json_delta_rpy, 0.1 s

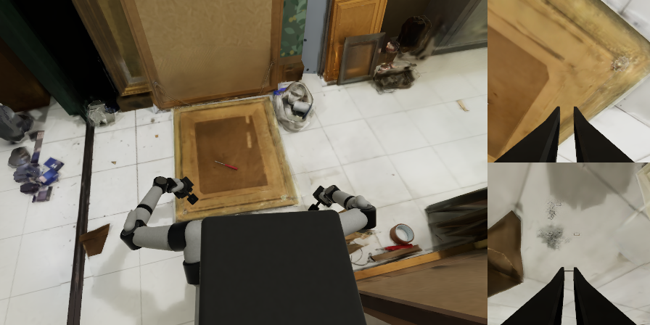R 380 -418 114, 19 -21 -96, 73 69 -1, 10. L 443 297 157, 13 -16 -98, -63 75 -21, 14. Camera -147 19 1417, 51 -2 -86, -5 -100 -1

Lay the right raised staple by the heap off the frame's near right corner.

{"right": {"position": {"x": 0.2, "y": 0.2, "z": -6.4}, "grip": 0.07}}
